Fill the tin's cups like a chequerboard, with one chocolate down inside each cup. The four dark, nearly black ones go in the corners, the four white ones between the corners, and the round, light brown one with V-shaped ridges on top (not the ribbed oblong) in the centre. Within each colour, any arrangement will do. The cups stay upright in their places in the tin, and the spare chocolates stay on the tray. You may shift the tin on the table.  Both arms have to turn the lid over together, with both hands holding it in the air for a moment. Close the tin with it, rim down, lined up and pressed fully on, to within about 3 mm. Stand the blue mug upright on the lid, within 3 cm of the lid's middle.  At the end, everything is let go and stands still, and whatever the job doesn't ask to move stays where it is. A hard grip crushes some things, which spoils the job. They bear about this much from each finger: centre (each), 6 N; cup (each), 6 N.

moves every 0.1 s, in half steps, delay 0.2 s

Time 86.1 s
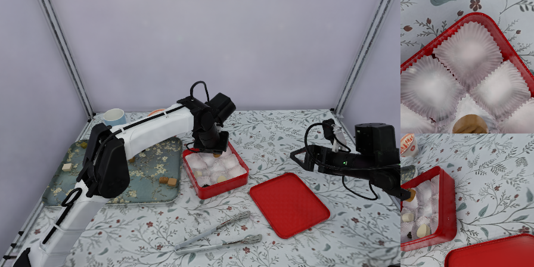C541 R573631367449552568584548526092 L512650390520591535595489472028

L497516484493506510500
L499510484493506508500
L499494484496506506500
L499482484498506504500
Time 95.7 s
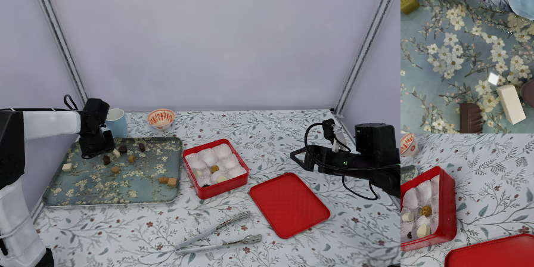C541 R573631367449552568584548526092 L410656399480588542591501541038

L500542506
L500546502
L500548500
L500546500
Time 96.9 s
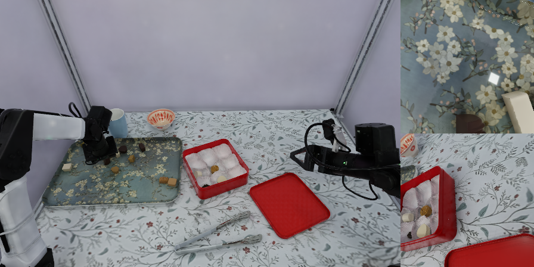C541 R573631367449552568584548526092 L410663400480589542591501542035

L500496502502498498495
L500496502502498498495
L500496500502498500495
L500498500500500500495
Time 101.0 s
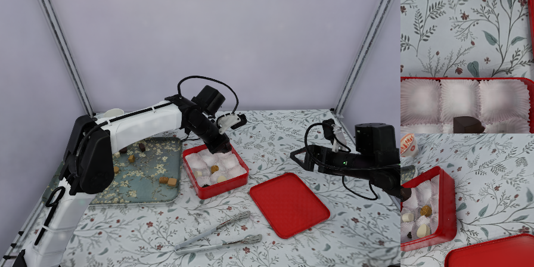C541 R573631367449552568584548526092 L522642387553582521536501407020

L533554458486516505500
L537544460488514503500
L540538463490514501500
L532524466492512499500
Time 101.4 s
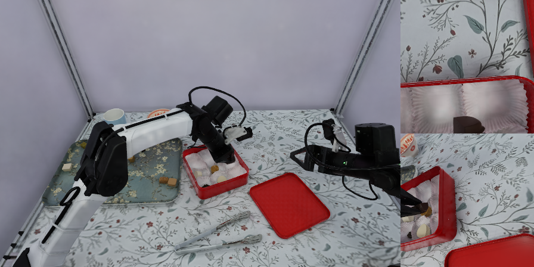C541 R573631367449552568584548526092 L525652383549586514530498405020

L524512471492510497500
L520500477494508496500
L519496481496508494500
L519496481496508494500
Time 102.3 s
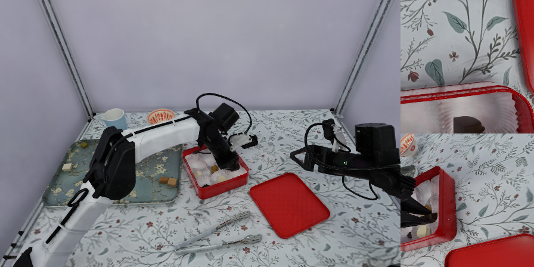C541 R573631367449552568584548526092 L528656380548587509527495404020

L496504500
L496504500
L494504502
L496504502
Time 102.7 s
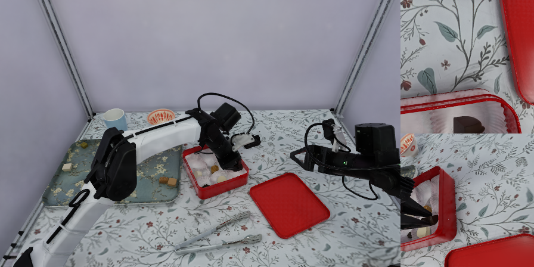C541 R573631367449552568584548526092 L530656379550586507525494403020

L496504502
L496504500
L496504500
L496504500
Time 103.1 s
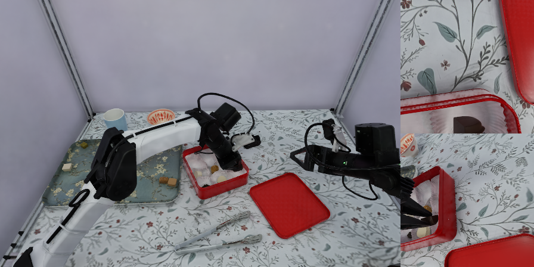C541 R573631367449552568584548526092 L530656379550586507524494403020

L496504500
L496504500
L498504498
L498504498
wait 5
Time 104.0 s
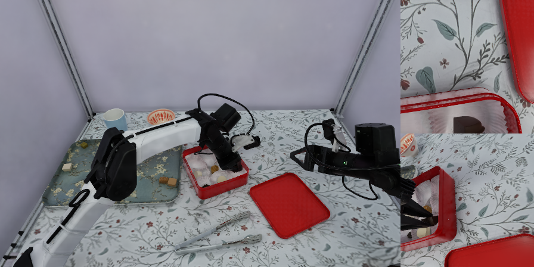C541 R573631367449552568584548526092 L530656379550586507524494403020

L498510502498498502500
L496520500498498504500
L494530500496498506500
L492538497495498508500
L492544499495498508500
L492544499495498508500
L494534500496498506500
L496522502
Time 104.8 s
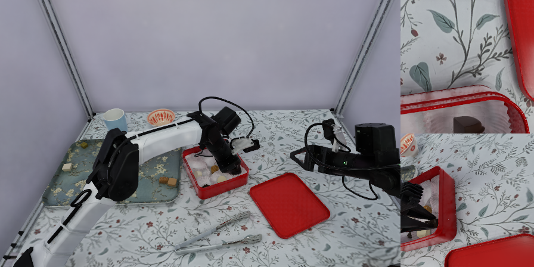C541 R573631367449552568584548526092 L529660378548588505525493403020

L498514502500498502514
L498510502500500502509
L498510502500500502505
L500506504
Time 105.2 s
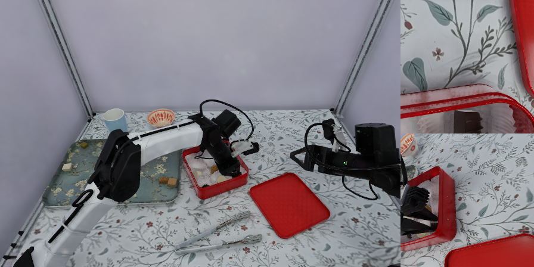C541 R573631367449552568584548526092 L529662378547588504525492403028

L500506502
L502504502
hold
L502496502
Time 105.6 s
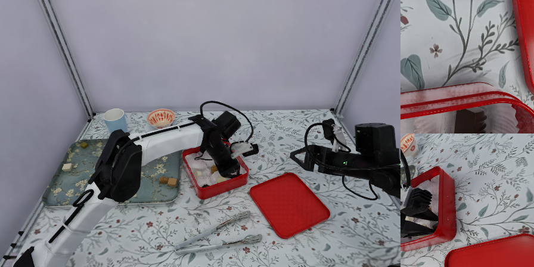C541 R573631367449552568584548526092 L529664377546589504525491403030

L502494504
L504468506504500494500
L508440507509500491500
L510412507511500487500
L511384509515500483500
L505358512519494479500
L499336516522490475500
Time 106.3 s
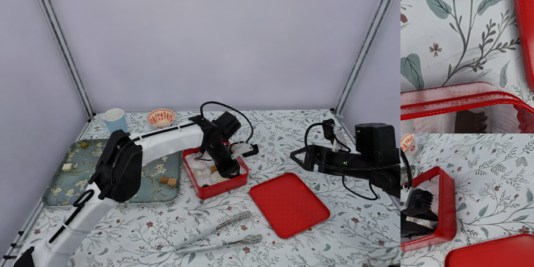C541 R573631367449552568584548526092 L528664378546589504525492403030

L466354526517474479500
L440388536513456483500
L411432550505440490500
L396454565503428492500
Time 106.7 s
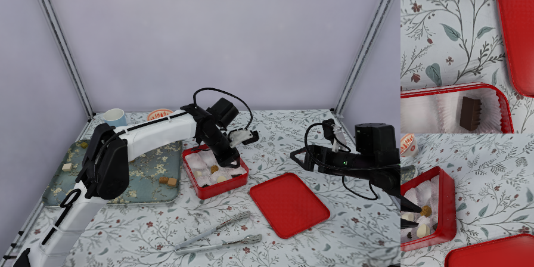C541 R573631367449552568584548526092 L528650378550586511526497403030

L393458573505422492500
L393456571505420490500
L395450569507420490500
L393448567509420489500
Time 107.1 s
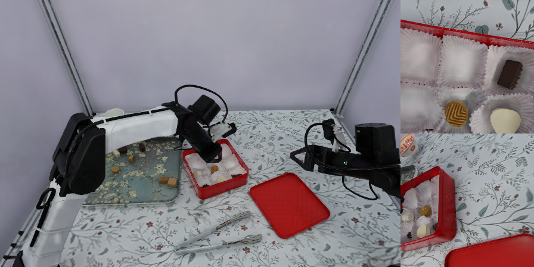C541 R573631367449552568584548526092 L511649384542588524555497417030

L390450565509420491500
L384456563507420492500
L384456563507420492500
L380462558506418494500
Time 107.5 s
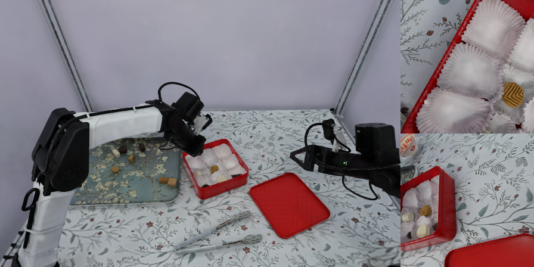C541 R573631367449552568584548526092 L495647392530588537580498440030

L376466552504418496500
L373468546502418498500
L369470544500418500500
L369468544502418500500
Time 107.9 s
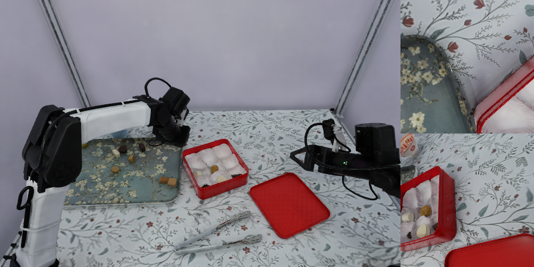C541 R573631367449552568584548526092 L479647401515588545596498472030

L371466548504418500500
L373476548502420502500
L373496544498420504500
L373512538496422506500
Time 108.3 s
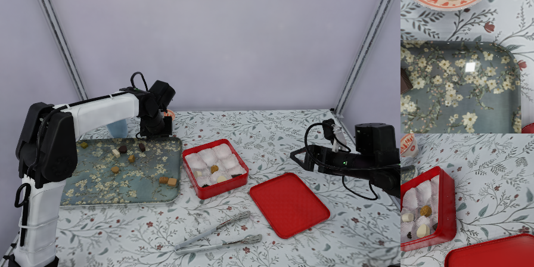C541 R573631367449552568584548526092 L462644408498588547600498508030

L394528523496434506500
L415534513496448506500
L448536503500466504500
L470536502502478502500
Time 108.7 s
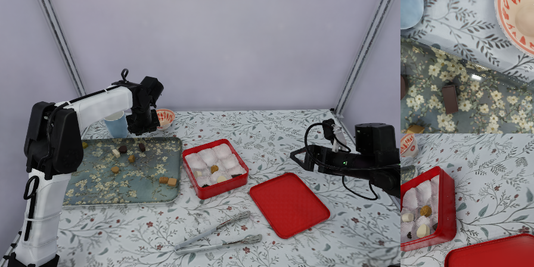C541 R573631367449552568584548526092 L448645414484589542593500536030

L480522501504486502500
L482516503504488502500
L484508503504490502500
L484506503506490502500
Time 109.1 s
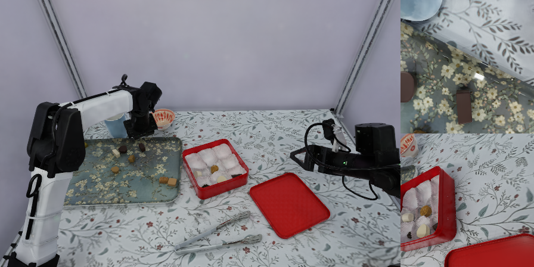C541 R573631367449552568584548526092 L443651414479590538589501546030

L482506503504490502500
L482506503504490502500
L484500503504492502500
L488498503504494502500
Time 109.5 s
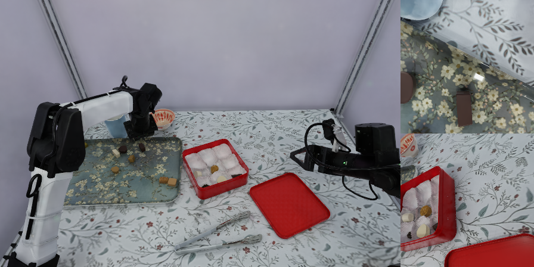C541 R573631367449552568584548526092 L443652414478590539588501547030

L492498501
L496496500
L500496500
L500496498
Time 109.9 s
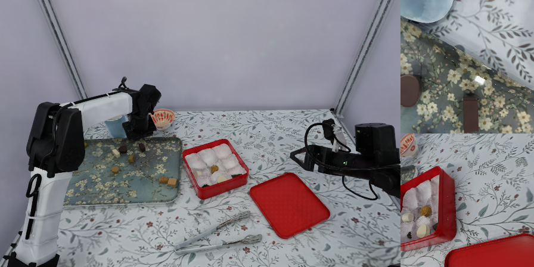C541 R573631367449552568584548526092 L441653415476589539587502550030

L502494500
L502492500
L502492500
L502492500
L500494500
L502492500
L502494500
L502494500
L502494500
L502494500
L502494500
L500494500
L502494500
L500514502
L500530504500504500500
L500538504
L498544504
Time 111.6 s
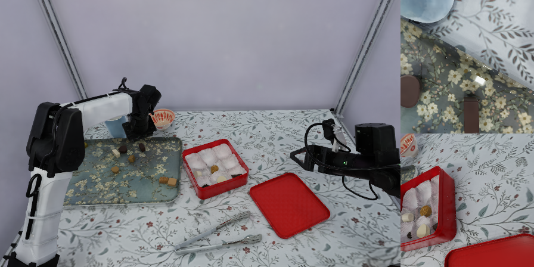C541 R573631367449552568584548526092 L441653415476589539586502550030

L500540506
L500540506
L500536504
L500538504
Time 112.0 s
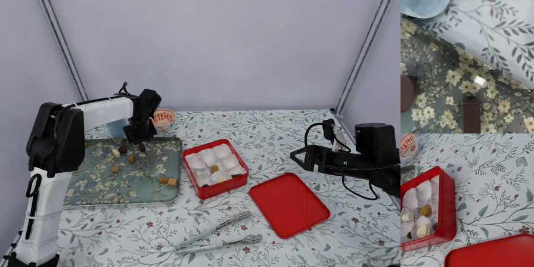C541 R573631367449552568584548526092 L441657415476589540587501550030

L498540502
L498544500
L498550498494504502500
L498546498494504502500
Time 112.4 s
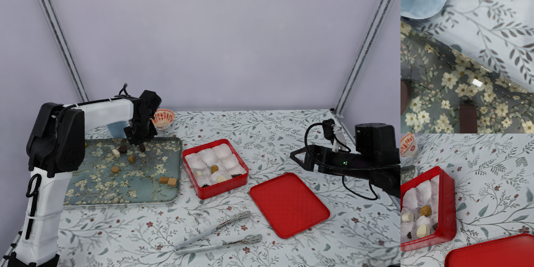C541 R573631367449552568584548526092 L441658415477588541587500550030

L498542500494504502500
L498542498494502502500
L496542496494502502500
L496542496492502501500
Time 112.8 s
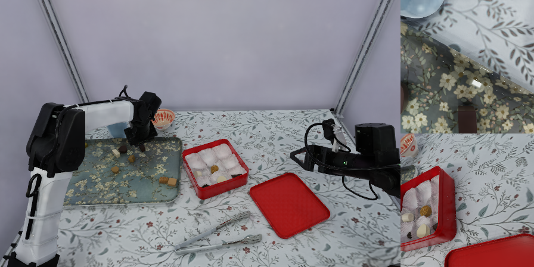C541 R573631367449552568584548526092 L441659416477588542587499550030

L496542494492502501495
L498536496494502502495
L500532496494502502495
L502522496496502500495
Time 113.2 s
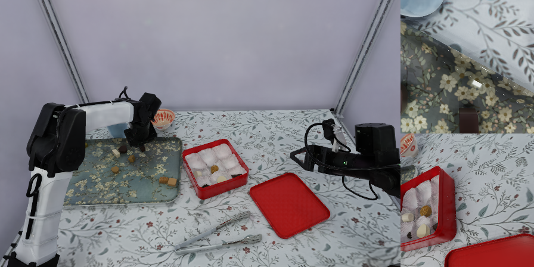C541 R573631367449552568584548526092 L441660416477588542587499550028

L502508498498502500495
L502498500500502498495
L502496500500500498495
L502496500500500500495
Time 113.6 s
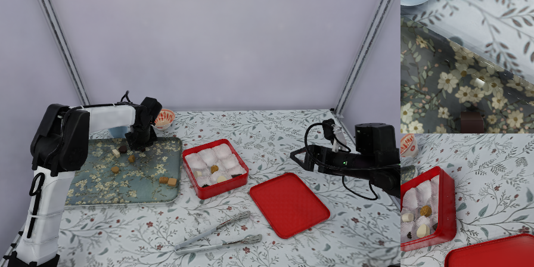C541 R573631367449552568584548526092 L441665415476589540587502549020

L500496500500500500495
L500496500500500500495
L500496500500500500495
L500496500500500500495
